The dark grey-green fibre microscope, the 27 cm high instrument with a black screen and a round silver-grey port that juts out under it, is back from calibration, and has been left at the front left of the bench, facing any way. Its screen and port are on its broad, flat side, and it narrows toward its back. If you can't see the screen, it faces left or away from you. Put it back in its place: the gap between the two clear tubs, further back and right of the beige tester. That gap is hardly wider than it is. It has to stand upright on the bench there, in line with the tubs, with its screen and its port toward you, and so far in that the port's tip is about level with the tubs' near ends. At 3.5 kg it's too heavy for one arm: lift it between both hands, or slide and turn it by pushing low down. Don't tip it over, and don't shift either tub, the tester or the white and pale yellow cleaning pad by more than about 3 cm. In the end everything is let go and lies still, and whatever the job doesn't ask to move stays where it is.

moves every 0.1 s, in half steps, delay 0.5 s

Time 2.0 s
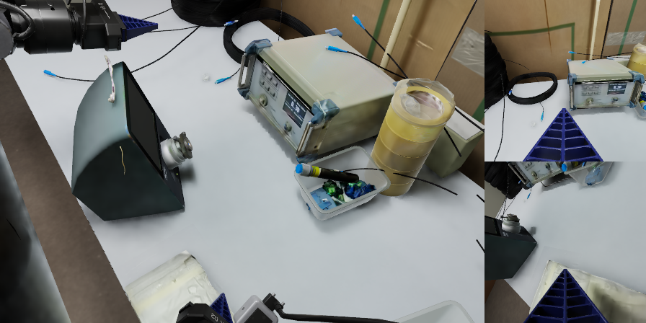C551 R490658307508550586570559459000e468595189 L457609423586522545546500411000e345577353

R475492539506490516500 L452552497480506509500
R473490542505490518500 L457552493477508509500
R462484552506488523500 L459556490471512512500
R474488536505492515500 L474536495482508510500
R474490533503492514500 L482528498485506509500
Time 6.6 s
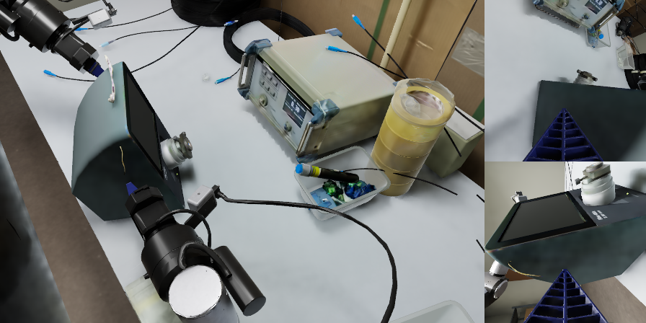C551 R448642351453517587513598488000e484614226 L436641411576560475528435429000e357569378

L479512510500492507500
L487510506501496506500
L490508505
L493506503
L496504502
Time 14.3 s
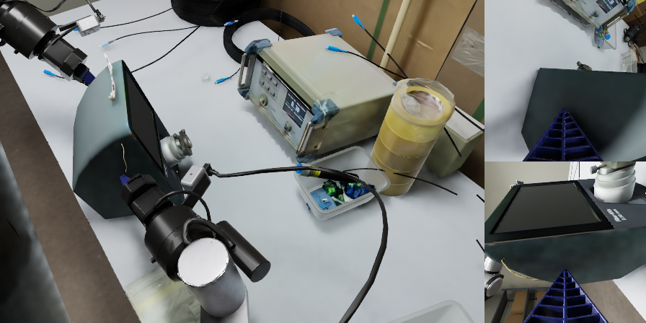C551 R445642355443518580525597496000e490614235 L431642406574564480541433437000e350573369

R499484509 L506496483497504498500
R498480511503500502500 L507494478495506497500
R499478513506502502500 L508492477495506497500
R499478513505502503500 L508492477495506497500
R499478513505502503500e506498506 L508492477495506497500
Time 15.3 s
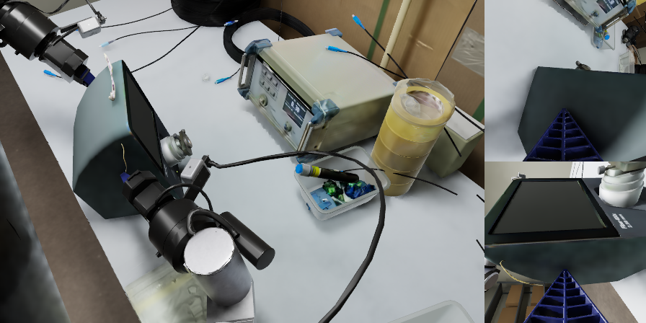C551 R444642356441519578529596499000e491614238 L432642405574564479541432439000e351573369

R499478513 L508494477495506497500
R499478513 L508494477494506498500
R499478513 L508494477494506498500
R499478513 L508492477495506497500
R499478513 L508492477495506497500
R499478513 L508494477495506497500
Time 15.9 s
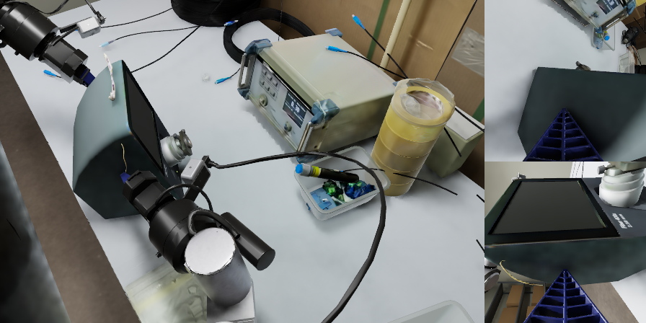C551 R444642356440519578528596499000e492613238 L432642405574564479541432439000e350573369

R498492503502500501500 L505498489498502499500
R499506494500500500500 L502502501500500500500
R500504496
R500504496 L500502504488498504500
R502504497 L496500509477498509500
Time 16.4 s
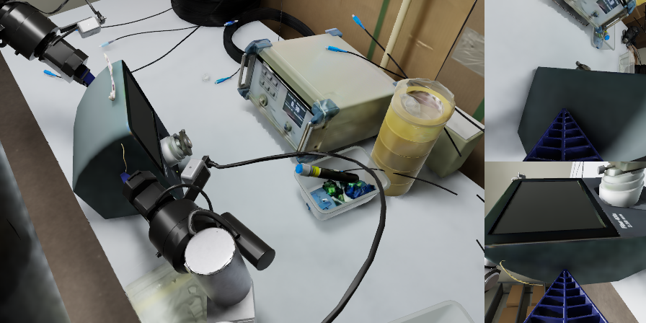C551 R444642356440519578528596499000e492613238 L432642405574564479541432439000e351573369

R502502497497502501500 L498500511475498513500
R501502498 L501500503474498514500
L501502491479498510500
R499500502 L503500488487500506500
R500494504500502500500 L503498485492502502500e502480511
R499490509 L504496486e501476510
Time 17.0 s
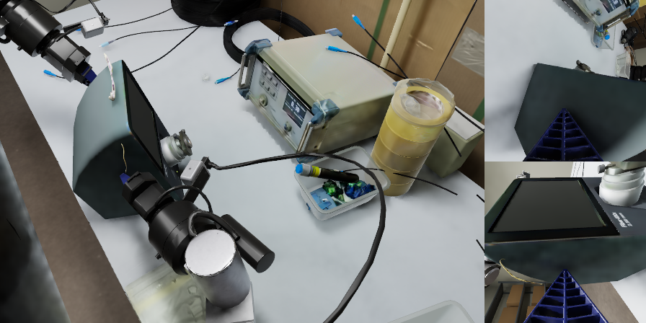C551 R444642355441518578528596499000e492613238 L432642406572564473545428447000e354573373

R498490506 L503496485
R498490506502502501500 L505496482497504498500
R499486509 L504494479495506497500
R498482511503502502500 L506492475493506496500
R499478513505502503500 L506490473493506496500e500488504
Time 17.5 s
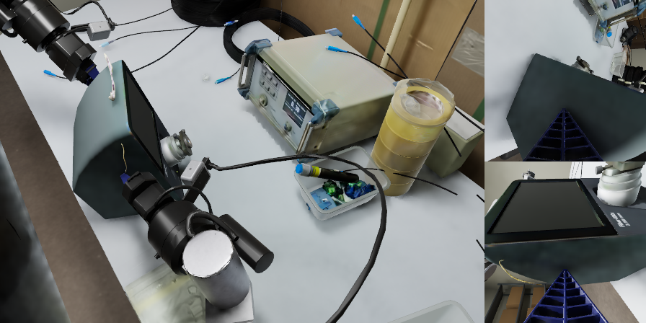C551 R444642356441519579528596498000e492613238 L432642405568565466550425457000e358570379

R499480513505502503500 L506492473493506496500e500488504
R499480513e507498507 L506492473492506497500
R499480513e508496505 L507492474492506497500
R497480512 L507492474492506497500
R499480513 L506492473492506497500
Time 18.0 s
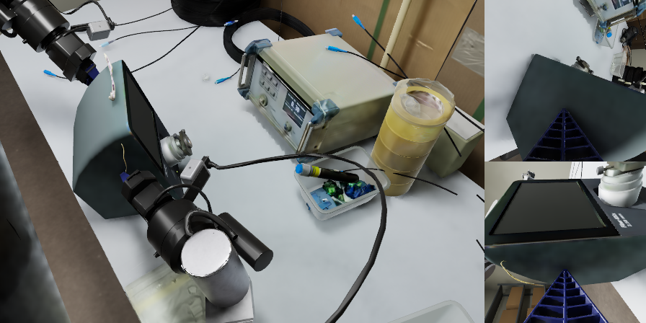C551 R444641356442519579528596498000e492613238 L432642405568565466550425457000e357569379

R499480513 L506492473494504498500
R499480513 L507492474495504497500
R499480513 L507492474493506496500
R499480513 L507492474493506496500
R499480513 L507492474492506497500
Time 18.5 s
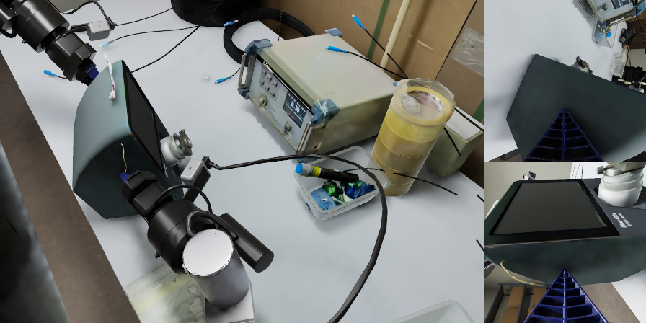C551 R444641356441519579528596498000e493613238 L432642405568564466550425457000e358567380

R499480513 L506492473492506497500
R499480513 L506492473493506496500
R499480513 L507492474493506496500
R499480513 L507492474492506497500
R495470518506502502500 L509488463491508496500
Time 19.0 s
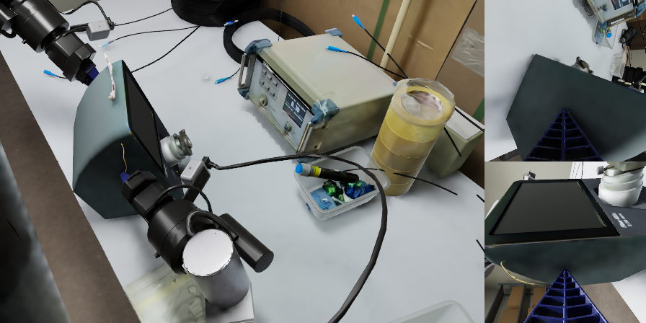C551 R444641356441519579528596498000e493613238 L432642405569565466550425457000e357567380

R495460523508502503500 L511484453489510495500
R494452527509504504500 L511480445487510494500
R495442530511504505500 L513476439485514493500
R497440531511504505500 L512474441485514493500
R499440531511504505500 L512472441485514493500e500482504
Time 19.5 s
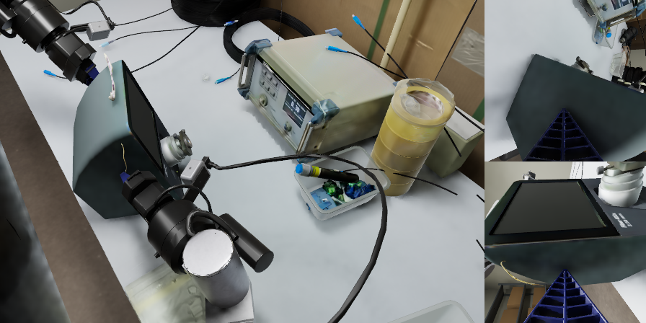C551 R444641356441519579528596498000e493613238 L432642405569564466550425457000e358567380

R500434529513506506500 L514466442485514493500e498476506
R502430530513506506500 L515464440485514493500
R503428528511506505500 L512462441485514493500
R507426530511506505500 L514458442485514493500
R509426530512508503500 L514456442485510493500
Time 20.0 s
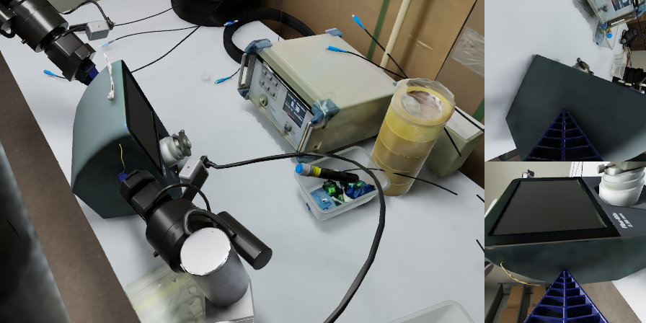C551 R444641356441519578528596497000e494613238 L432641405569565467550425457000e357566380

R509428530512508503500 L512458441484508492500
R513434528514508504500 L512464437484504492500
R518436528513510506500 L513468435484500492500e480482483
R525440528510512507500 L512472429482494491500
R529442528511512505500 L511474428480490490500
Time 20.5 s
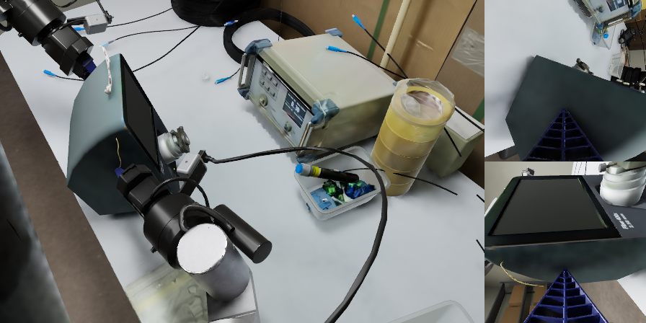C551 R443637356440519578527596497000e496612238 L432637405569565467550425457000e356561380

R530444527513512506500 L512474422480488490500
R529442526513510506500 L516474420482488488500
R523444524510508507500 L520472418482488488500
R518446524510508507500 L524470415480488487500
R511446524510506507500 L528468416483492486500
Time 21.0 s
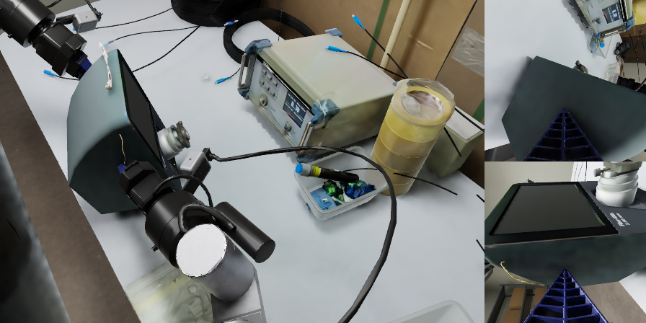C551 R445635355442519579527596496000e497611236 L431635404572564474554424464000e352558376

R508448522510504507500 L533468416484494485500
R501452520510500507500 L535468416484494485500
R500454519508500505500 L538466415484494485500
R496452521507498507500 L541466414485496483500
R491452521507496507500 L543466416485498483500
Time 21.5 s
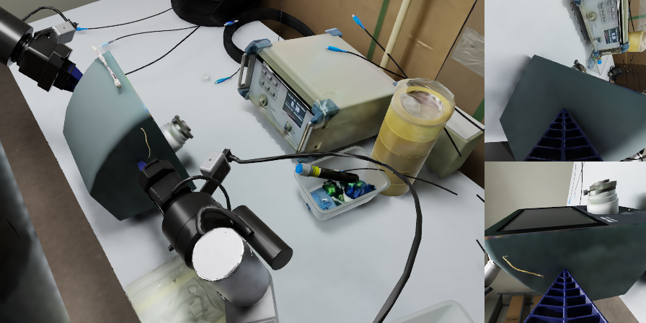C551 R454634356447519583527596495000e499610234 L428635400579561490559421482000e343556364

R487452520509496508500 L545466415485500483500
R481452519509494508500 L546466418485500483500
R475450520509492508500 L546464421488500482500
R471450522509492508500 L548464422488502482500
R469452523508490510500 L550464423490504482500
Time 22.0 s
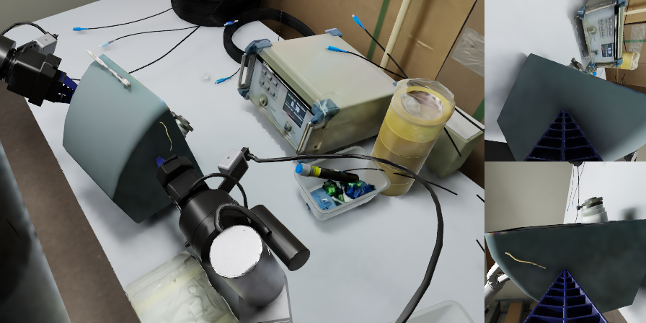C551 R462634358451519585528596494000e500609235 L427635395581558504558419496000e337555351

R464452519506488509500 L550464425490504482500
R459454519506486509500 L551462428490504482500
R456454520508486510500 L553460432493504481500
R455456518508484510500 L555460433493506481500
R451456516506484509500 L556460436493506481500
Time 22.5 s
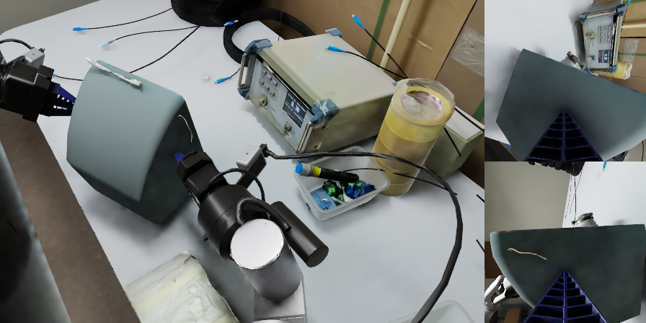C551 R470634362454520587528596493000e501608237 L427635387582555514554416508000e335555340

R449458517506482509500 L555460438496506481500
R446460517506482509500 L554460442496508481500
R444460516506482509500 L555458445496508481500
R444462514506480509500 L554458449498508482500
R440462511506480509500 L554460454499510483500
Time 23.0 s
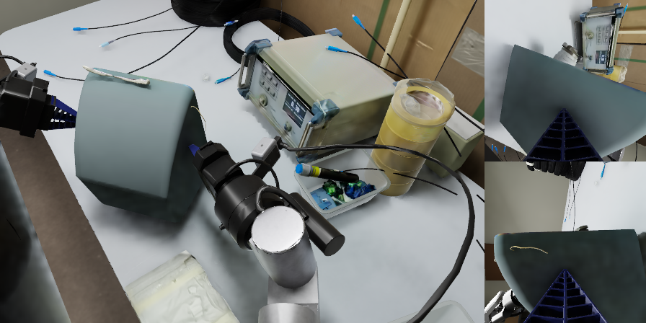C551 R476634366455520587528596493000e503608242 L428635380583552519550415514000e335556331

R439464510505480508500 L552460460499510483500
R435464508505480508500 L549462465499510483500
R436464507506480509500 L549460468499510483500
R436464504506480509500 L548460469498510484500
R434464503506482509500 L546460473498510484500
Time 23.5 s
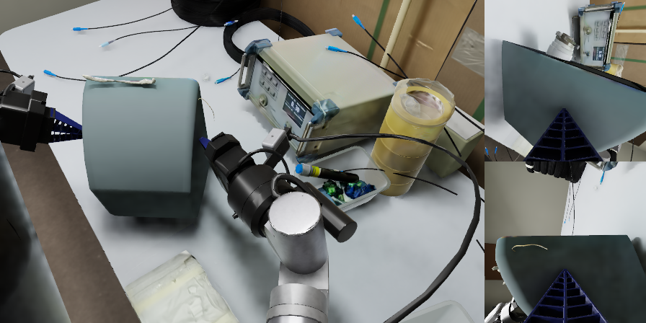C551 R480634371454520586529596494000e504607247 L430635373584549521547413516000e335557324

R433470500506482509500 L544468476498510484500
R431478496506482509500e495500516 L542476479500508486500
R428482494503482509500e496500514 L539482480500508486500
R428484494503482509500 L539480484500508486500
R432480492505482508500 L539470487500508486500
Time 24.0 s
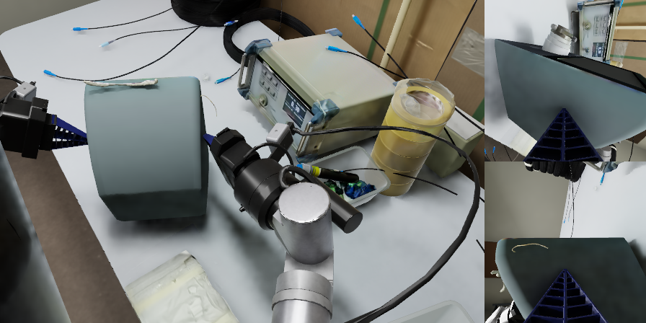C551 R482635373452520585530595494000e504606252 L431635370585548521545412516000e335559322

R431474493505482508500 L536472488499508487500
R429472495506482509500 L536474488499506487500
R428472497506482509500 L536472485499506487500
R428472497505482510500 L536472485499508487500
R428472497505482510500e499498513 L538474486500508488500
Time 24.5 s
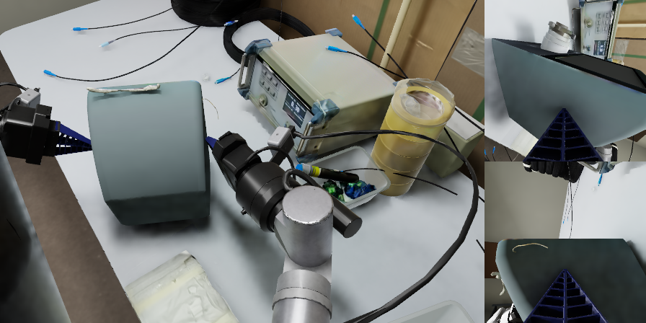C551 R482638373452520586529595494000e504606253 L432638369586547520545412516000e336562322

R431476496505482508500e501496513 L535476487500506488500
R431480493503482507500 L531478492500504488500
R432478492503482507500 L529476495500504488500
R429476492505482508500 L529474495499504490500
R427474491505482508500 L528474497499504490500
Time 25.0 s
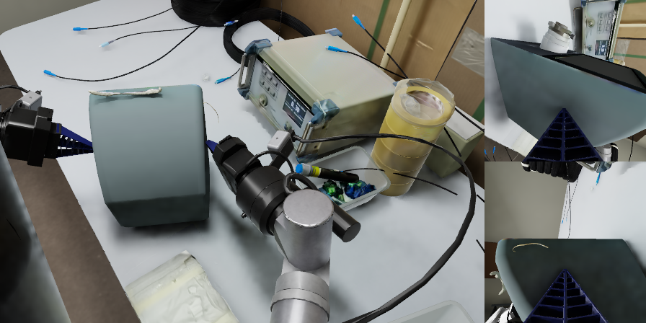C551 R482639373452520586529595494000e503606253 L432640369586547520545412516000e336563322

R427474491505482508500 L528474497501504491500
R428474494505482508500 L527474498501502491500
R500500500500500500500 L500500500500500500500
hold
R496496500
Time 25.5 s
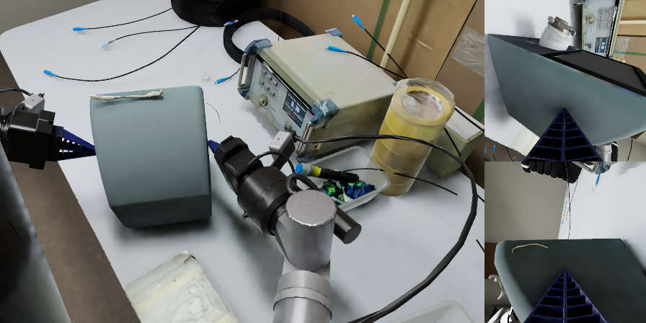C551 R483640374453519586529596494000e504605254 L433640368587546518544411516000e336564322

R490494501
R488494500
R490494501
R490494501
R490494501
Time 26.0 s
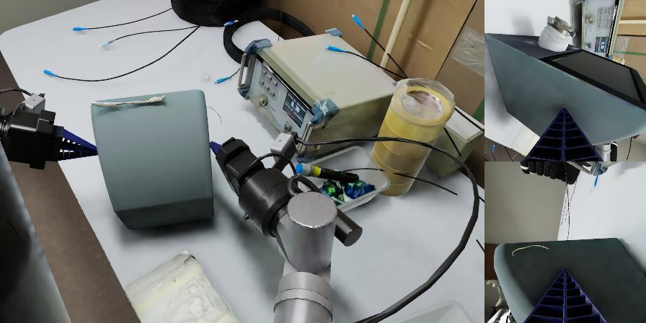C551 R484641373453520586529595494000e504605253 L433640368587546518544411516000e336564323

R490494501
R490494501
R490494501
R490494501
R504498491499500502500 L482504512503508499500
R517500480497500505500 L464508527507516500500
R525508461494502506500 L459516549512520500500
R533516452493506503500 L463516562512522500500
R524514459496506502500 L471514555509518501500
R520510451494506506500 L479510551511522502500
R520512436491504506500 L485508550513528501500
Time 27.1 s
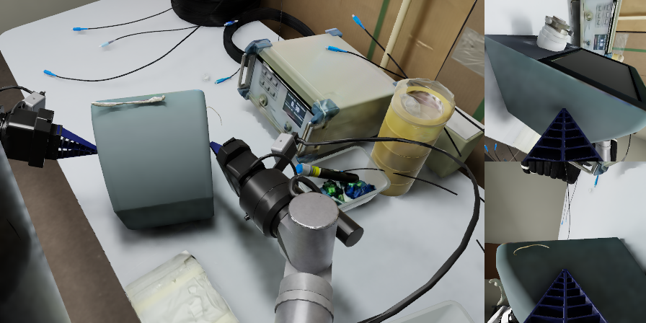C551 R484640372452519586528596494000e505605252 L432640369588545515543411512000e336565325

R515512458495504504500 L492506535512516500500
R504510460494502506500 L501504524511516502500
R499514442488502507500 L509502520512526503500
R483526434486500507500 L522498521517530504500
R462528445486498507500 L531498515517530504500
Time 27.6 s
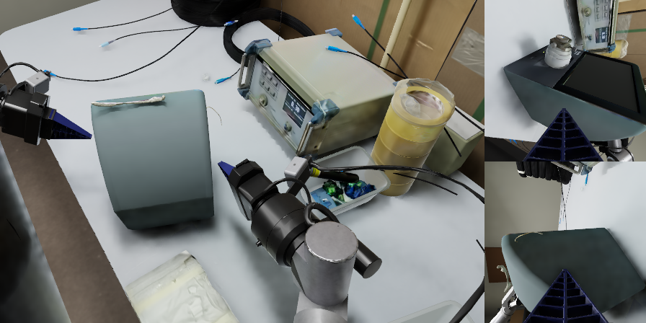C551 R489643361454521586524596489000e506605242 L425643381590544500544411494000e338570338

R448532459486496507500 L546496510517532504500
R443534470488496504500e480510480 L556496510517530504500
R465522484492498502500e483510489 L536496504511518502500
R466518490493498503500 L541498507508516503500
R459524490493496503500 L555504511511522505500
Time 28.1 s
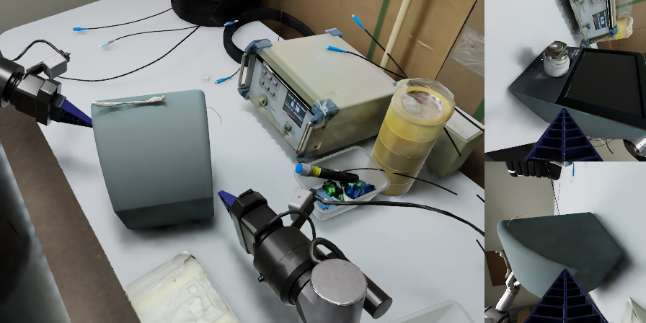C551 R487646347453526584518596481000e506605231 L427643388587547487542413473000e341572352

R459524490493496503500 L549498513511518505500
R470520495 L538502511508514505500
R474518495496498500500 L538506511507514504500
R473518494 L537504512508512503500
R482514498496498500500 L528504508505510503500
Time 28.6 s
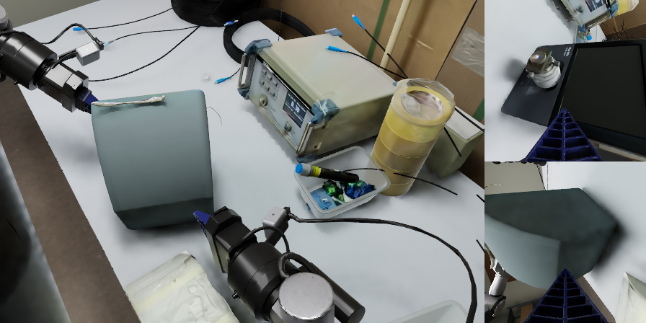C551 R476653341449531580516595473000e503606227 L439642390581552474537419455000e348572365

R484512499 L522504507503508502500
R490510501 L517504506503506502500
R490508501497500501500 L512504503503504502500
R491510499 L509504501503504502500
R492508502497498501500 L507506500503504502500
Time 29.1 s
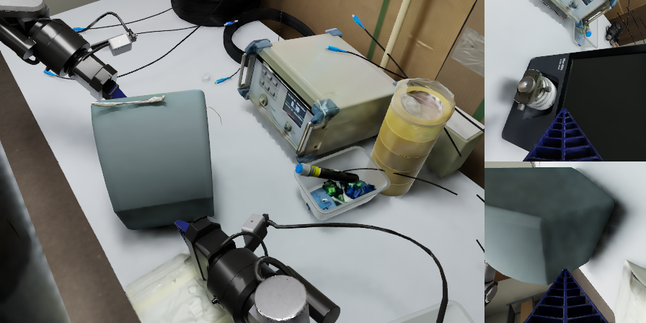C551 R469657340446533578516594470000e501607227 L448642392576556468533424445000e355573375

R493508503 L509504501502506501500
R493508503496500500500 L508504503502506501500
R494508501 L506504502
R499504502 L502504501
R502502501
